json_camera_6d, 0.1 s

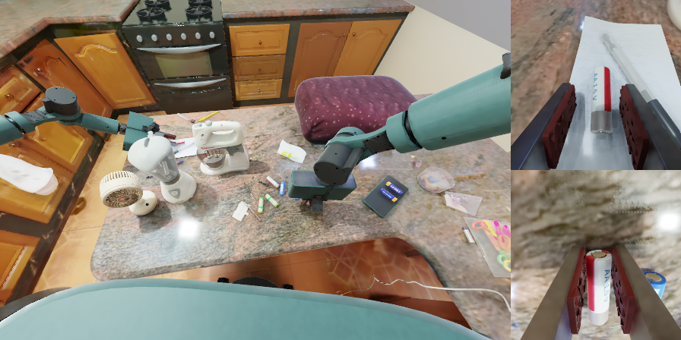R 166 101 544, -1 55 83, -100 -5 2, 13. L -318 -114 661, 79 14 60, 26 80 -53, 26. Base. Head 5 57. Camera 523, 1 -55 -84
{"right": {"position": [0.166, 0.101, 0.544], "rotation": [-0.047, 0.833, -0.551, -0.999, -0.046, 0.015], "gripper": 0.013}, "left": {"position": [-0.318, -0.114, 0.661], "rotation": [0.557, -0.578, -0.597, 0.263, 0.804, -0.533], "gripper": 0.026}, "base": [0.000, 0.000, 0.000], "head": [0.082, 0.998]}

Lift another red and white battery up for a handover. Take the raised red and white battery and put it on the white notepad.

{"right": {"position": [0.167, 0.094, 0.533], "rotation": [-0.045, 0.833, -0.551, -0.999, -0.041, 0.018], "gripper": 0.004}, "left": {"position": [-0.322, -0.133, 0.627], "rotation": [0.558, -0.582, -0.592, 0.262, 0.800, -0.539], "gripper": 0.025}, "base": [0.000, 0.000, 0.000], "head": [0.082, 0.997]}
